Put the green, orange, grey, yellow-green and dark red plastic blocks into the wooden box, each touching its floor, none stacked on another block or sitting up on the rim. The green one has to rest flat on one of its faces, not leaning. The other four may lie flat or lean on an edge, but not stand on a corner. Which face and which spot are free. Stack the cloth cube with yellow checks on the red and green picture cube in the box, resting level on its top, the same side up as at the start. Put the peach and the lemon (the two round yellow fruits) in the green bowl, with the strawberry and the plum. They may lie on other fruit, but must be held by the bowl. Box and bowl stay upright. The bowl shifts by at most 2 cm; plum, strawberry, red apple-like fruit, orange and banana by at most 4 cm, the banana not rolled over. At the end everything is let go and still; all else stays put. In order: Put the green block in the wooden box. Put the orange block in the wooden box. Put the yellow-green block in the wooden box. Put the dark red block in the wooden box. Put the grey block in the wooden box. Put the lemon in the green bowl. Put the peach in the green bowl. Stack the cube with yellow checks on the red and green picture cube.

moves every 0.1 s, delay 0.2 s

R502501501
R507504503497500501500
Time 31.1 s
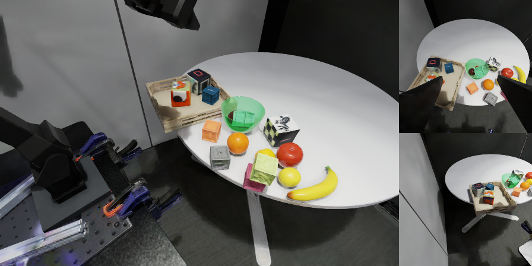C544 R492535371559563551565500424086

R515509507494500502500
R522514510491500503500
R528520511489500504500
R533527512487500505500
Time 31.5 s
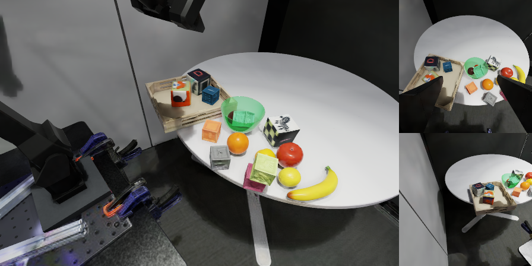C544 R495537372558566548565498424086

R537533514485500505500
R539539514484499506500
R540546512484499507500
R539551510484498507500
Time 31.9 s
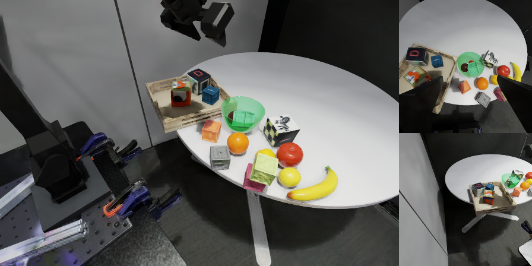C544 R509550378552578534566488426086

R536555508484497507500
R532557505484497508500
R527557503485498507500
R523554501487498507500
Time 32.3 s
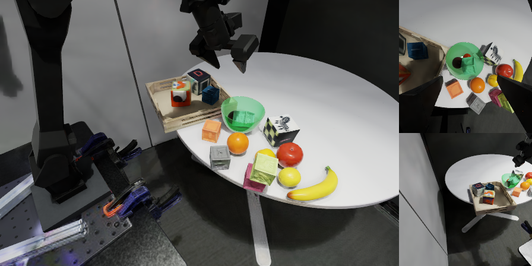C544 R524571382543589516570479432086

R518549499489497506500
R514541498491497505500
R509530497493498504500
R505518498496499503500
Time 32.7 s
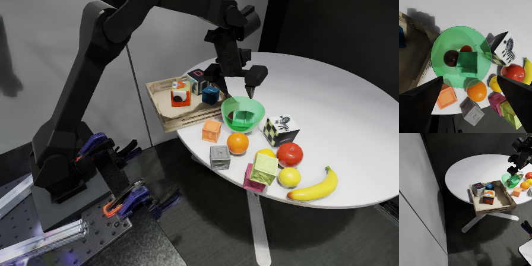C544 R532592381533594502575474439086

R502506499
hold
hold
hold
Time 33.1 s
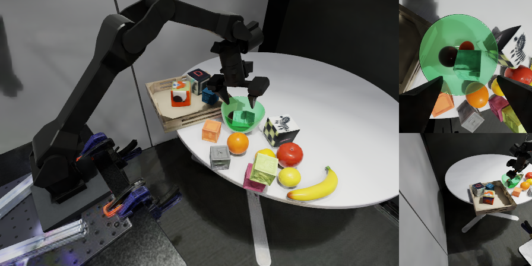C544 R534599381530595497576474441086

hold
R502505499500500499495
R504509498499500499495
R504513498499500500491
R505514499500500500493
R505515498500500500492
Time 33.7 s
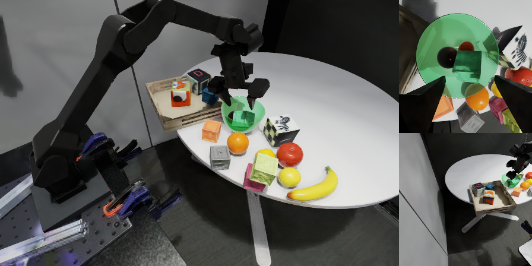C544 R534601380531595497576473441078

R505516499
R504515499
R503513499
R502507499500500500495
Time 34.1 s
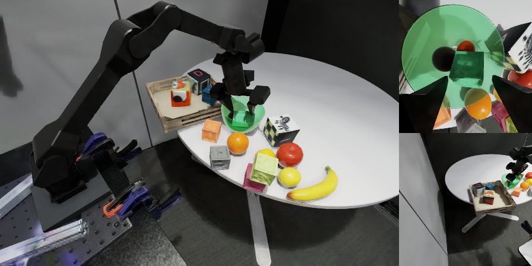C544 R536606380531595497576473441070

R500502500500500500495
R500500501500500500491
R500500500500500500491
R501500500500500500495
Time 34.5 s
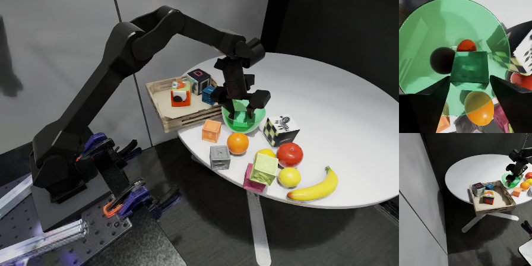C544 R537609379531595497576473441063

R500501500500500500491
R500499500500500500495
R499501500500500500491
R500500500500500500491
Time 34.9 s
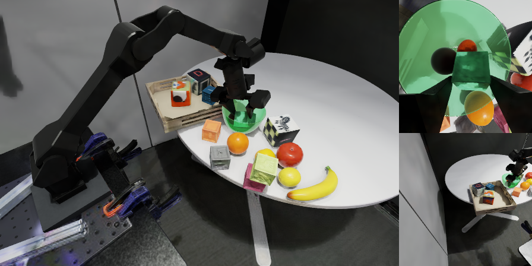C544 R537609380531595497576473441054

R500500500500500500495
R501500500500500500491
R500500500500500500495
R500499500500500500495
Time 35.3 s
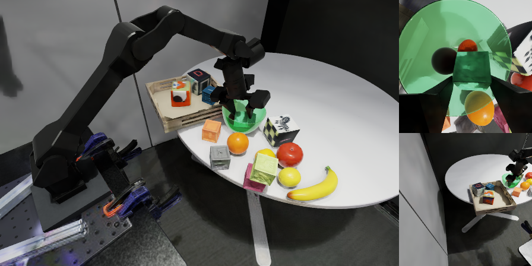C544 R537610380531595497576473441052

R500494501500500500495
R501488503501500499506
R501485503
R500485504501500499500
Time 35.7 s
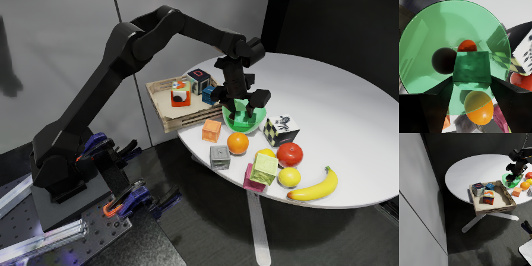C544 R537608380531595497576473441051

R500485503501500498500
R500488503
R500488502
R500486503501500499500
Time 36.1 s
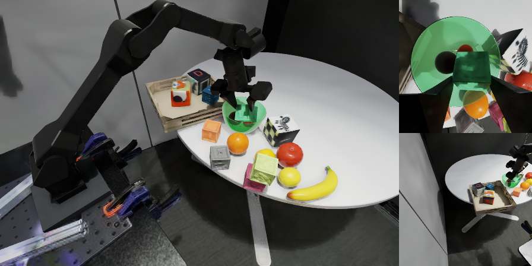C544 R537603381533594498576472441052

R500485503
R500486503501500499500
R500484503501500498500
R500487503
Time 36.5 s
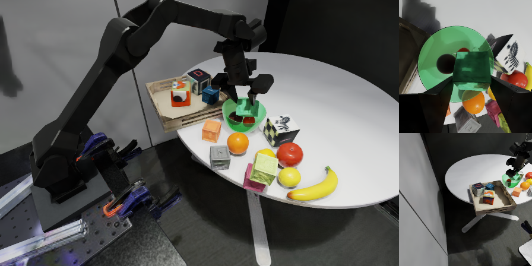C544 R538597382534594499576472441052

R500488503
R500486502501501499500
R500485503
R500486503501500499500
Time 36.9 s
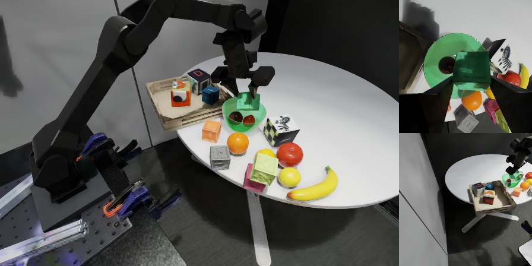C544 R538593383535594500575471441052

R500485503501500498500
R500489502
R500493501
R500497501
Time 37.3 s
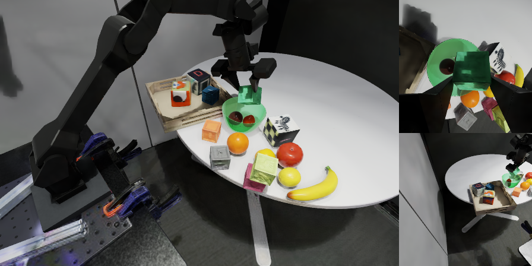C544 R538587385537593501575471440052

hold
hold
hold
hold
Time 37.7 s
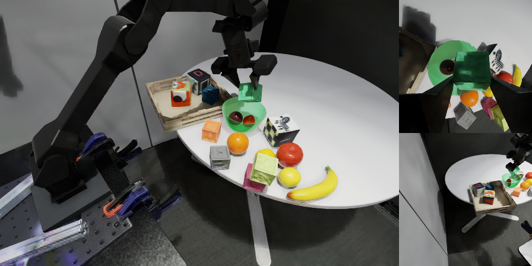C544 R538585385538593501574471440052

R499500501
R498501504502500499500
R495502509503501498500
R493504514505501497500
R490504519507501496500
R487505520509502496500
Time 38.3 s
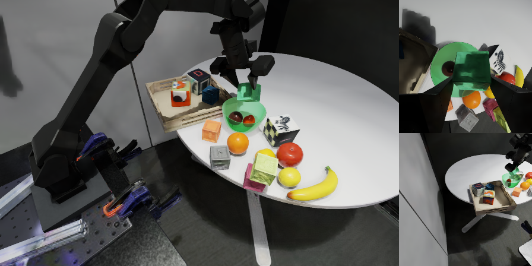C544 R537586387539592503573471439052

R483506522510502496500
R480506523511502495500
R476506522512502495500
R473507521513502496500
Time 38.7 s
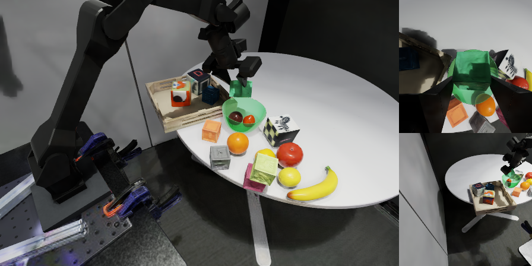C544 R531588395545588513570474433052

R469508519514502497500
R466507516514502497500
R465507513514502497500
R465506509514501498500
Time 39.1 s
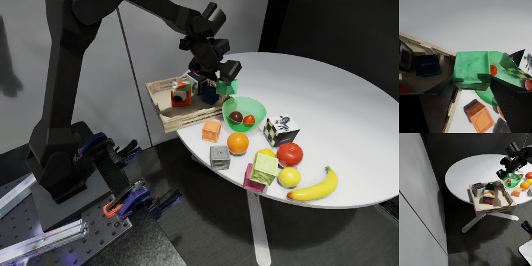C544 R519591403550582527566483427052

R465506505514501499500
R465505503514500500500
R467504501513500500500
R470503498511500500500
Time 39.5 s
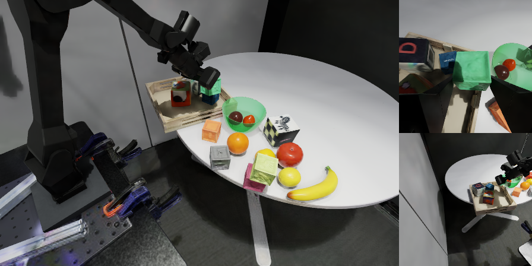C544 R505593406553574541565495424052

R474503497509500500500
R479501497508500500500
R485501497506500500500
R491500498504500500500
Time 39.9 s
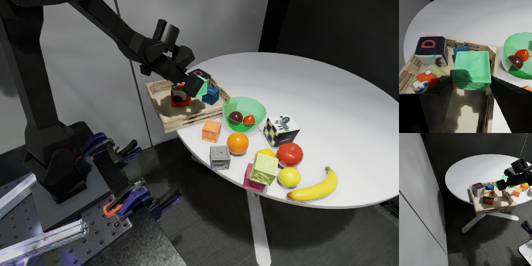C544 R494594406553568551565507424052

R496500499
R499500500
hold
hold
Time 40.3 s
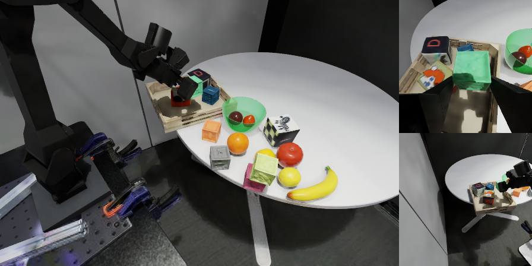C544 R490595405553565554564510424052

hold
R500505501500502501500
R500511502500504501500
R500515502500505501500
R500516501500505500500
R500511501
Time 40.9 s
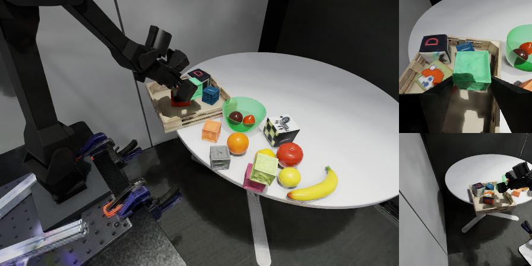C544 R490597405554566552562511422052

R500512500
R500513501
R500516500
R501515500
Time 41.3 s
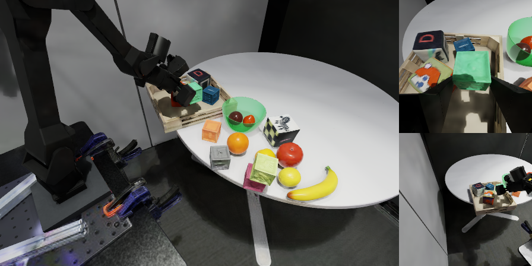C544 R490602406556565551559511420052

R500515500
R500511499
R500510500
R500512500
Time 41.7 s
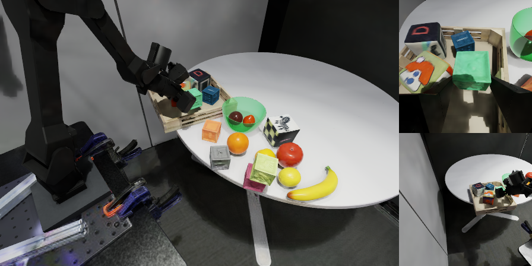C544 R490608405556565550559511420052

R500515500
R500515500
R500514501
R500510500
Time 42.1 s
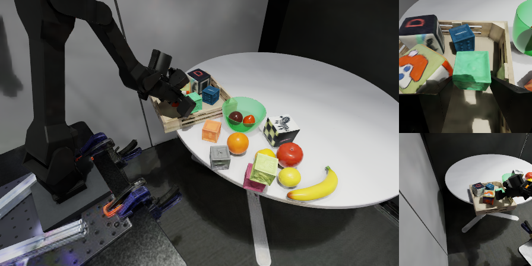C544 R490613405556565550559511420052

R500505499500500500514
R500501500500500500509
hold
R500500500500500500495
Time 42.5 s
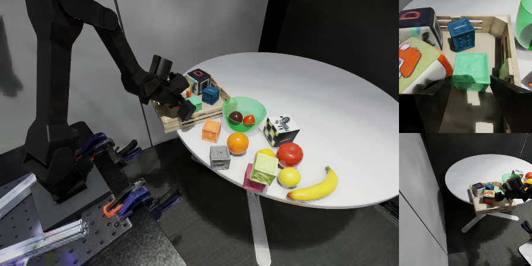C544 R490616405556565551559511420061

hold
hold
hold
hold
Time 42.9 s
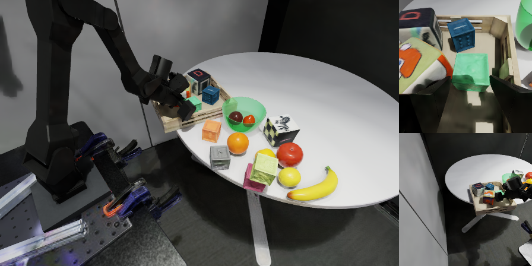C544 R490616405557565551559511420061

R500494500500502501500
R500489500500503502500
R501485500500503502500
R500485500499503502500
R500484499499503502500
R500485499499503502500
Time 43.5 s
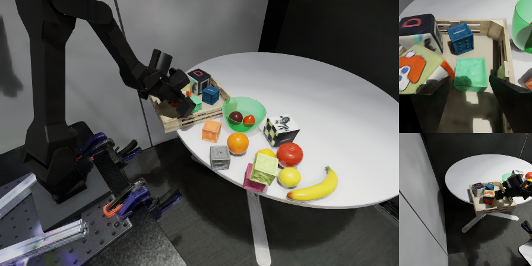C544 R490612405557567548556512418061

R500485500500503501500
R500485501500504501500
R499491500
R500496500
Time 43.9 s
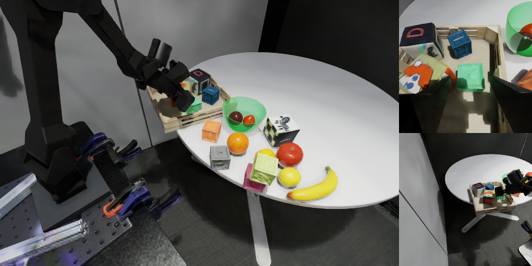C544 R490606405557569545552512416061

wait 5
R502501499500501501500
R505503496499503503500
R511505491498508506500
R515508486497513510500
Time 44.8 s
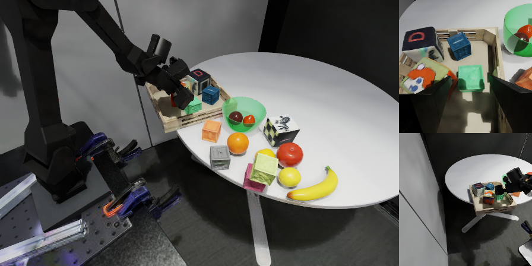C544 R491605405557569543550513414061

R519508482497517512500
R521508477496520513500
R520507472495521513500
R518505470495523513500
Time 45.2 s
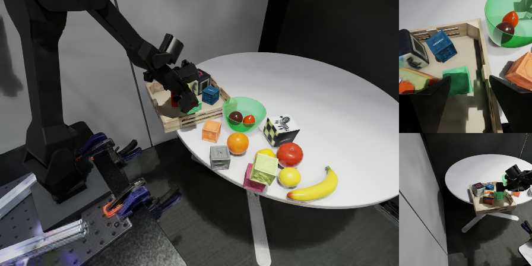C544 R497607399554579529531514406061

R517503468495524513500
R515501467495524513500
R512499468496522511500
R509497471496520509500
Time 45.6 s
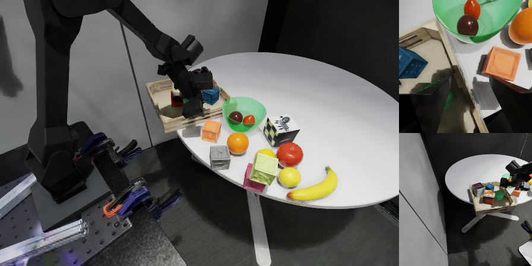C544 R504609387545589507497509400061

R506498475496517507500
R504497482497513506500
R502498489498508503500
R501498496499503501500
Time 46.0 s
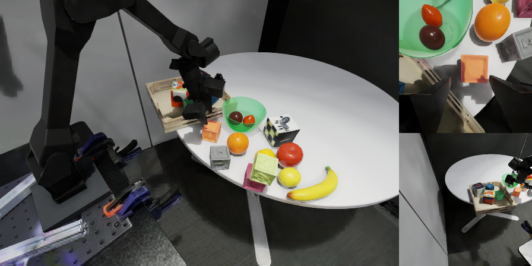C544 R508608375534594491470501405061

hold
hold
hold
hold
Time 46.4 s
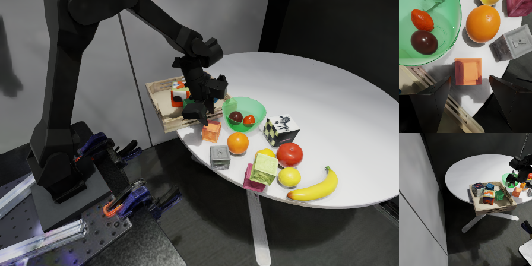C544 R508608374532594488465500406061

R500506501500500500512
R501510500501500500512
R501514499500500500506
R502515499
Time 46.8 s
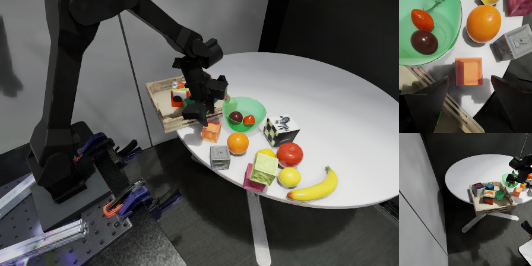C544 R508609374532594488465500406071

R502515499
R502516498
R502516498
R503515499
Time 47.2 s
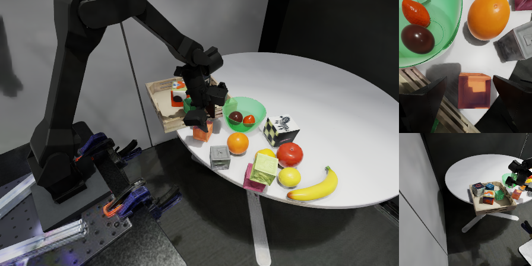C544 R509615374532594488466500406073

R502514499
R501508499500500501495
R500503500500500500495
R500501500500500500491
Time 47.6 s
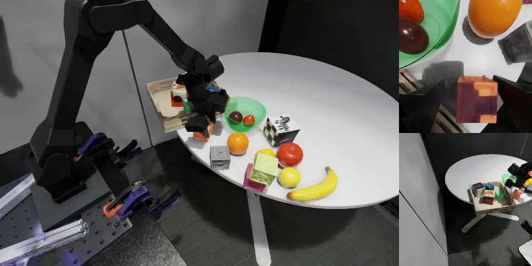C544 R510620373532594488466500406071

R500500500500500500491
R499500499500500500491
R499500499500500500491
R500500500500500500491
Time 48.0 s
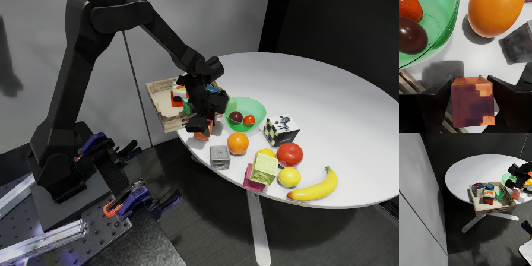C544 R510620373532594488466500406056

R500500500500500500491
R500500500500500500491
R500501500500500500495
R500500500500500500491
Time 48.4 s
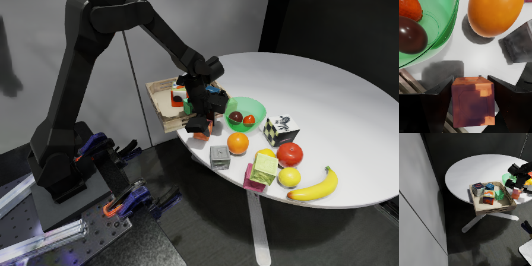C544 R510620373532594488466500406051

R500500500500500500495
R500500500500500500495
R500494500500500500495
R500488500500500500506
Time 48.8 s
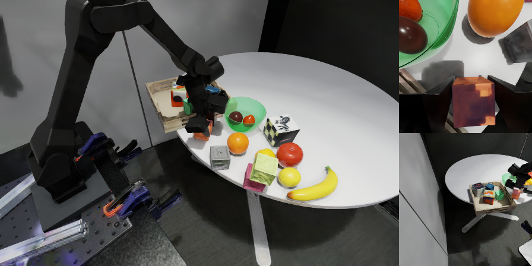C544 R510620373532594488466500406049

R500485500
R501484501
R500484500
R500489500
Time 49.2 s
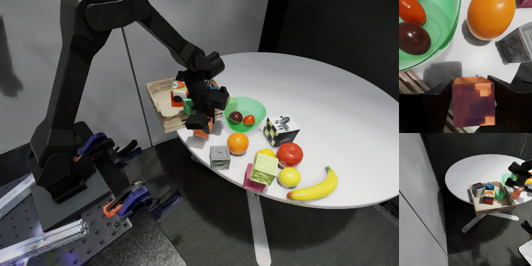C544 R510616373531594488466500406049

R500489500
R500487500
R500484500
R500484500
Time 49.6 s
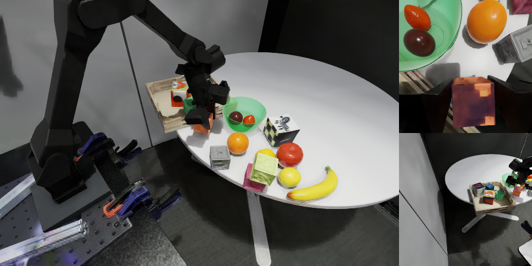C544 R510611373531594488466500406049

R500484500
R500488500
R500494500
hold
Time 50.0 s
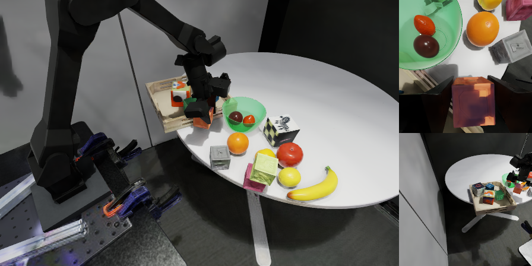C544 R510606373531594488466500406049

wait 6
R494500509500495500500
R478499532500484497500
R456497556499470495500
R436496569499460493500
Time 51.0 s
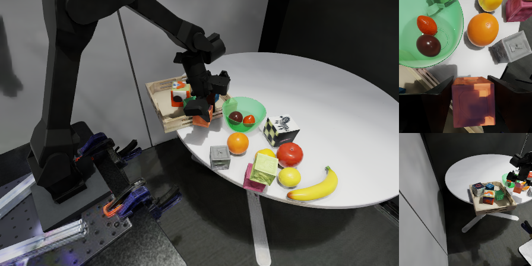C544 R509604374532594489467500406049

R427496565499458493500
R432496551499463493500
R454496532500476495500
R481498512500490498500
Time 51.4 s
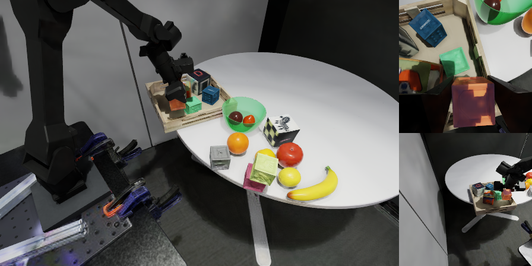C544 R487603398541591507516500401049

R497500502
hold
hold
hold
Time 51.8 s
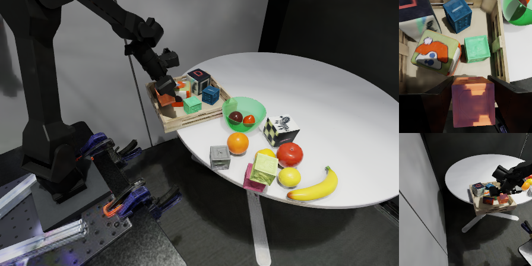C544 R475602406542590515537499407049

R499500501499499500500
R499501502499495501500
R498503505498489502500
R497504507496483503500
R497504509496480503500
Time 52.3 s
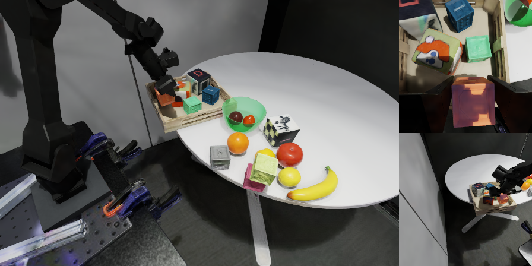C544 R475602406540590516541498409049

R497503511497477503500
R497504510497476504500
R497502511498476503500
R497502510499478502500
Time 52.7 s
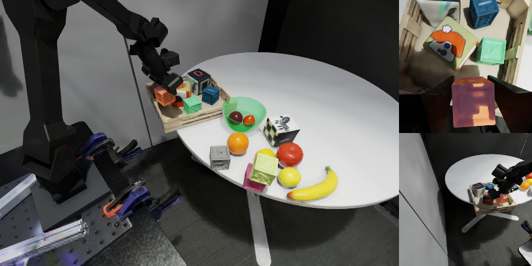C544 R474604410530593522565497424049

R497501508500481501500
R497501507500485501500
R499500504500491501500
R500500502500496500500
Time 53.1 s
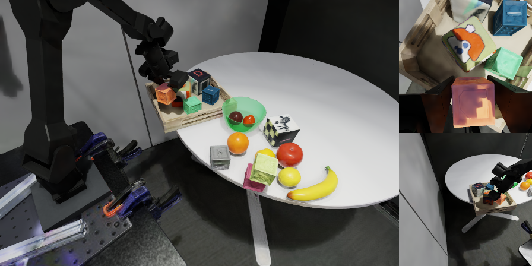C544 R472605414520594529584498446049

hold
hold
hold
hold
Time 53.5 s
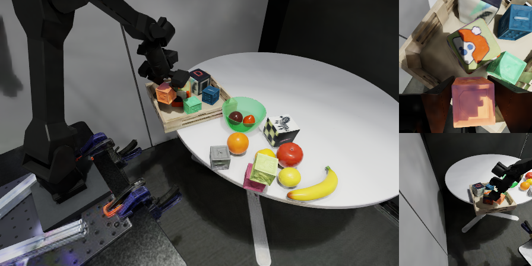C544 R472605414518594530587499451049

hold
R500506500
R501512500
R500516500
R500515500
R500513500
R501513500
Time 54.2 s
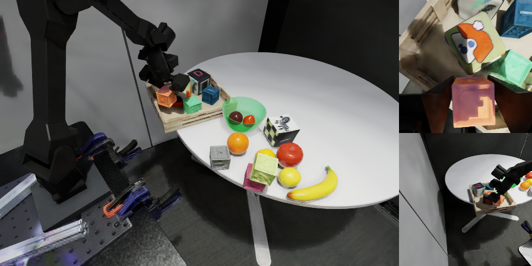C544 R472609414518594530587499451049

R500515499
R500516500
R500515500
R501513500
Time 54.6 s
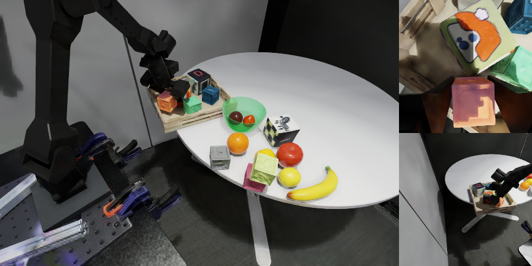C544 R472615414518594530587499451049

R500507500500501499514
R500502500500501500511
R501500500500500500505
hold
